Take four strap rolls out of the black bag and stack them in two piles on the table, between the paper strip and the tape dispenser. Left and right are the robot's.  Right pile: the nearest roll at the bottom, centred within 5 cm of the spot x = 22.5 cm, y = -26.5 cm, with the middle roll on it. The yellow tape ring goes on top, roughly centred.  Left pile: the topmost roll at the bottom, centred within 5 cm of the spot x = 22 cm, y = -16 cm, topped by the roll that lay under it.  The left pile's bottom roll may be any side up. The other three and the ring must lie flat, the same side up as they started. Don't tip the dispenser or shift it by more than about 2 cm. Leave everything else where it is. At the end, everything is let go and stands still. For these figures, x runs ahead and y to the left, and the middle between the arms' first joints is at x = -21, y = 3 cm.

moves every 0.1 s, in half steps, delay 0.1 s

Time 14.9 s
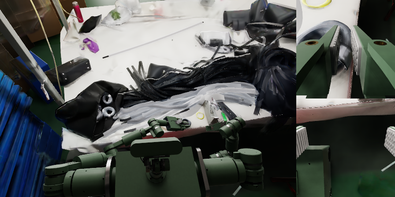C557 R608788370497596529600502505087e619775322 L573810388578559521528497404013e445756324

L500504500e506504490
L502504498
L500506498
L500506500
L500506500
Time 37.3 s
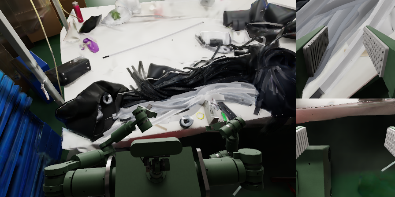C557 R608788370497596529600502505087e619775322 L501781401519587546590504456043e438755329

L436480499502470498500e497506497
L463488498502482498500e497506497
L485498497500492500500e500500498
hold
hold
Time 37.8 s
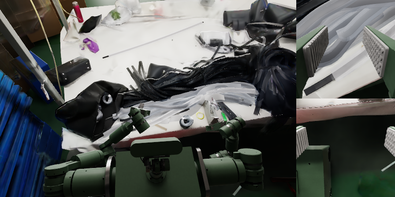C557 R608788370497596529600502505087e619775322 L489777401511586550597503474043e438756328

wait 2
L493504504500496500500e500500500
L470514515500482502500e499504496
L438528526501464504500e498508492
L412538529501450506500e496514489
L387544528506438507500e495516485
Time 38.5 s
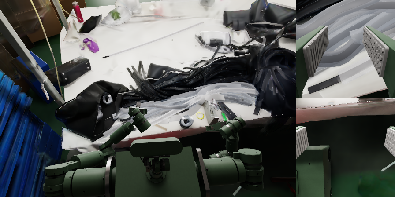C557 R608788370497596529600502505087e619775322 L480781405499586551600505494043e438758327

L370546524510430510500e494522481
L362542513515428513500e493522479
L358534504522430516500e493522477
L362524495524434517500e493522475
L374514486527440519500e495520477
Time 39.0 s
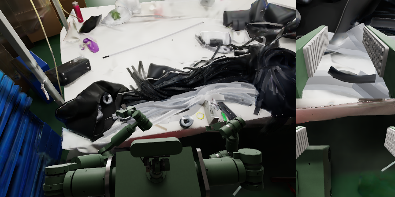C557 R608788370497596529600502505087e619775322 L443791409456575549581510558043e436763322

L389504481529448520500e495518478
L409498479529458520500e493518479
L430494478525468519500e494514483
L452492484519480514500e495510487
L474494491512490508500e498508490
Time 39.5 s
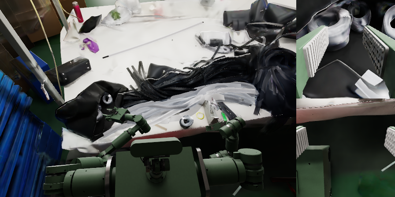C557 R608788370497596529600502505087e619775322 L418791404426553541550502587043e435767317

L491500496e499502496
hold
hold
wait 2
L491504506500494500508
L485508514500488502508
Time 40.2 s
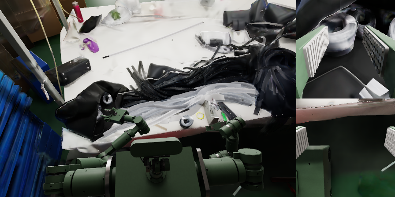C557 R608788370497596529600502505087e619775322 L416791404423550540546500589044e435767317

L483508518500486502507
L481508516500486502500
L481508516500486502500e496470540
L481508518500488502500e495466542
L479504519500488502500
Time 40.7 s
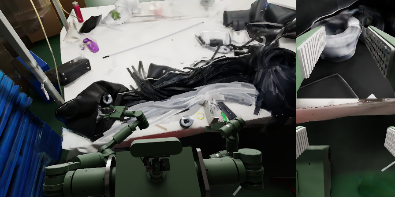C557 R608788370497596529600502505087e619775322 L411794408418548530534501594049e436760325

L481508516500486502500
L483508518500486502500
L483506518500488502500
L490500510500492500500
L490500508500494500500
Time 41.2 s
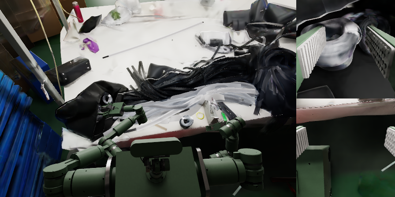C557 R608788370497596529600502505087e619775322 L406796412414547520523501597049e438749334

L486506511500494502500
L488504511500494502500
L489502506
L489504506500496500500
L489508504e498472519
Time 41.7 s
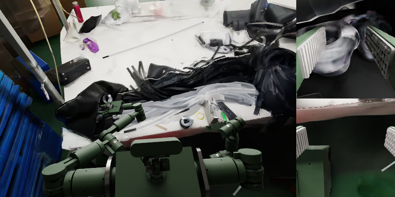C557 R608788370497596529600502505087e619775322 L403798414413547516518501598049e440740339

L491498506e492488512
L488504503
L490504500
L492506500e495498503
L494506501e497494505
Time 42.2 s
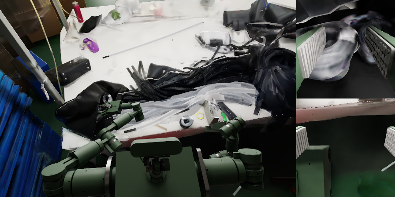C557 R608788370497596529600502505087e619775322 L400799415413546515517501599049e438738341

L494504501e495494507
L492502502
L494504501e495496505
L496504501e495494507
L496502501
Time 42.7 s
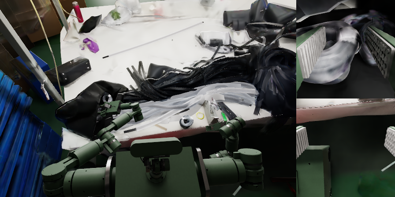C557 R608788370497596529600502505087e619775322 L399800415413547515517501599049e437739341

L496502501
L496502501
L496502501
L496502499
L496502499
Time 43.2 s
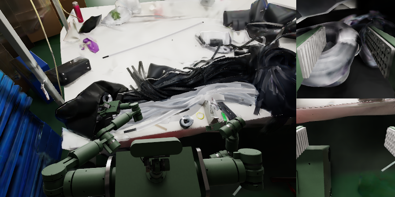C557 R608788370497596529600502505087e619775322 L398801415413547515517501599049e436740341

L496504501e495494507
L496504501e495492507
L495500503
L496502501e499494504
L496502501
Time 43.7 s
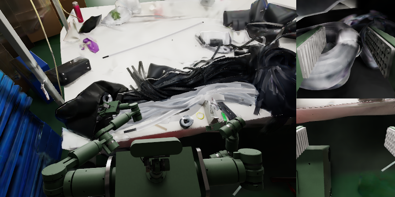C557 R608788370497596529600502505087e619775322 L397801415413547515517501598049e435741341

hold
hold
hold
hold
L500500500500500500460
L500500500500500500460
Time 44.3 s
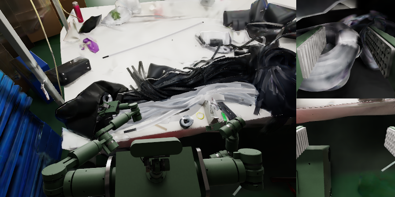C557 R608788370497596529600502505087e619775322 L396802415413547515517501599044e434741341

L500500500500500500461
L500500500500500500475
L500500500500500500475
L500500500500500500475
L506492501
L512482499
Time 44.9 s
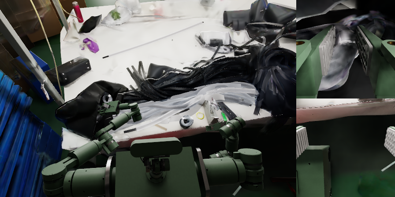C557 R608788370497596529600502505087e619775322 L397801415413546515517501598025e434741341

L519480502
L521486504500504500490e508494500
L523488503500506500490
L523496501500508500490
L525496503500508500490
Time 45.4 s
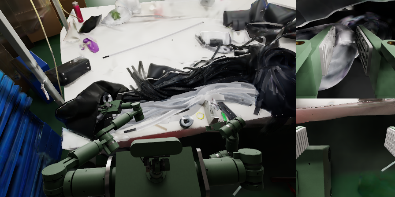C557 R608788370497596529600502505087e619775322 L402798416413547517520501598025e436741341

L525500501500508500490
L515498503
L513498501500504500490
L517496502500506500490
L517498502500506500490
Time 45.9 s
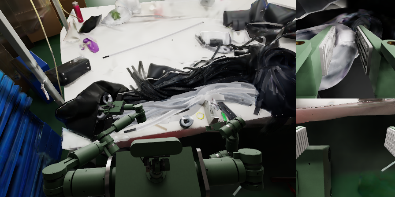C557 R608788370497596529600502505087e619775322 L407797416414547523526501597025e436744339

L515498501500504500490
L515498501500504500490
L513498501500506500490
L511498502
L511498502500504500490e497498505
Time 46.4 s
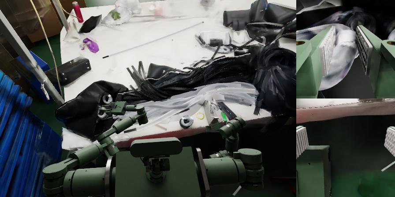C557 R608788370497596529600502505087e619775322 L411796416416547526530501595025e436746337

L511496502
L507496503
L508496500500502500490
L508496500
L506498501500504500490
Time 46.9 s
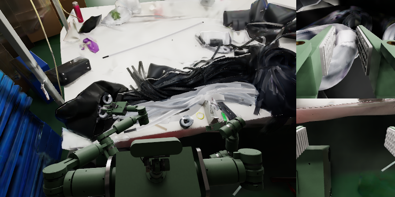C557 R608788370497596529600502505087e619775322 L413796417416547528532501595025e436746338

L504498501
L502490500
L502478502
L502486502
L500496502
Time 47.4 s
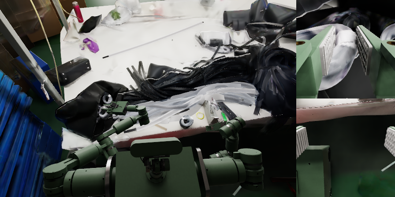C557 R608788370497596529600502505087e619775322 L414793417417547529534501594025e435747337

hold
hold
L509500504500504500490e502500500
L530502518497514497490e501506496
L561506534494528491490e500516490
L589506544493540487490e498524482
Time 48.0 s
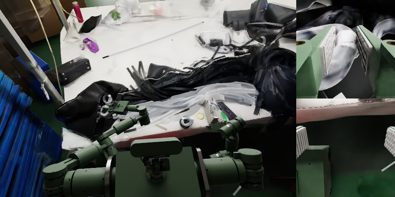C557 R608788370497596529600502505087e619775322 L419793420420549535541501591025e435748336

L614498547495550487490e497530478
L636486544497560488490e496534474
L653468537499564488490e498536470
L661448525504566491490e501534467
L658426511509568494490e499536465
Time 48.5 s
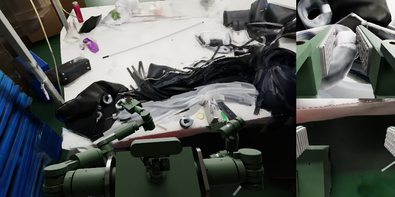C557 R608788370497596529600502505087e619775322 L455788432455558568582497557025e435756330

L646410493513564495490e498536464
L629398480520558496490e498534464
L605394473522550497490e499530465
L579398469522540497490e500524469
L557410469520532498490e500520473
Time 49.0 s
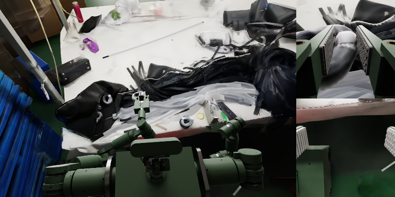C557 R608788370497596529600502505087e619775322 L490761429501545589599490504025e434764321

L538430476514522499490e500514482
L519460484508512498490e502506489
L507484494504504499490e499504494
hold
hold
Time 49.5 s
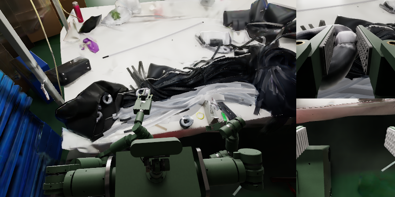C557 R608788370497596529600502505087e619775322 L497749424515536592599489489025e434767317

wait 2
L508508498500504502490e499504496
L534534495497514507490e497510488
L563568488495524513490e499516476
L587594477495534515490e498522464
L606616461493542516490e498526453
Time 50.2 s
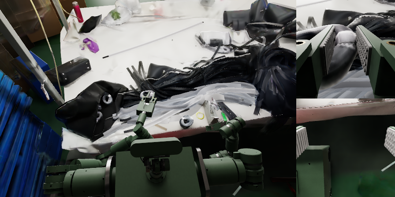C557 R608788370497596529600502505087e619775322 L504756423522538590598494479025e434769315

L615630445493546514490e499526447
L615632428494546510490e498526443
L608628413495544505490e498524441
L599614407496542501490e498522443
L583598409498536498490e499518447
